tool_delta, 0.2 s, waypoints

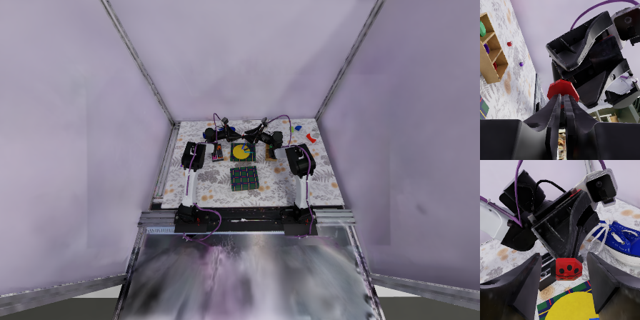R 20 762 630, -90 -22 38, 31 29 90, 46. L -18 791 640, 98 -13 16, -11 -98 -17, 3. Camera 958, -2 86 50, 100 2 0

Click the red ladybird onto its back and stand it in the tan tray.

R480504499500497503501 L500500500499500500497
